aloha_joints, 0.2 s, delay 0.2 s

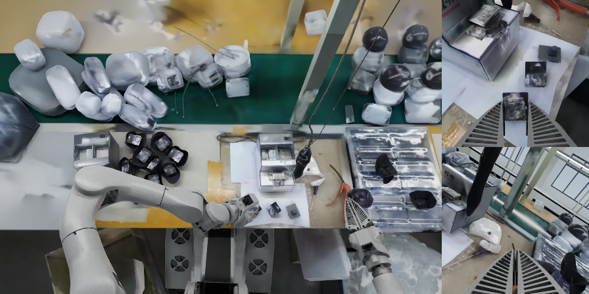R joints -157 -36 37 -116 17 18 11, 375 -451 136, 93 15 -34, 32 -81 49, 3. L joints 7 32 114 -125 -101 25 45, 359 -120 35, 29 -46 -84, -84 -54 0, 37. Camera 73 -6 1263, 40 2 -92, 5 -100 0
[0.119, 0.566, 1.987, -2.188, -1.759, 0.445, 0.781, 0.31, -2.735, -0.634, 0.646, -2.016, 0.290, 0.314, 0.187, 0.03]

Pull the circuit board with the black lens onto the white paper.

[0.119, 0.566, 1.987, -2.188, -1.758, 0.444, 0.781, 0.26, -2.659, -0.672, 0.683, -1.823, 0.406, 0.395, 0.292, 0.00]
